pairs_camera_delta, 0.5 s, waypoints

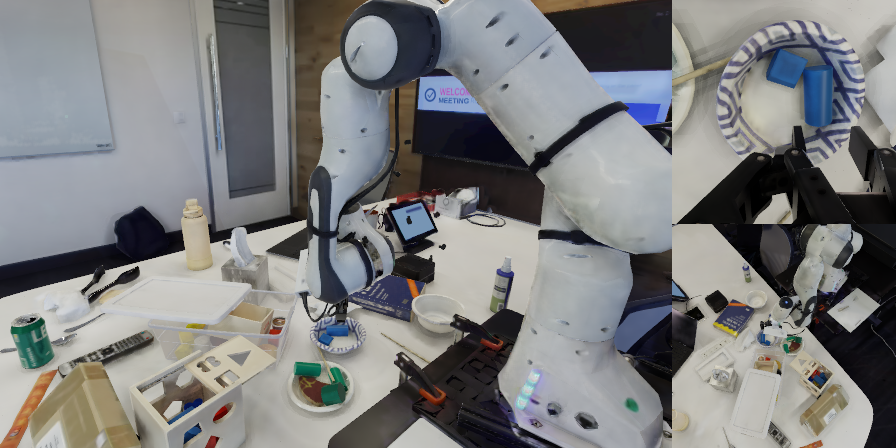R 13 230 950, -1 78 63, 3 -63 78, 38. Camera 635, 3 -94 -33

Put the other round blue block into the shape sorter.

position x=-9 y=+62 z=+57 rotation rx=+0.7 ry=-4.3 rz=-1.2 grip=+1
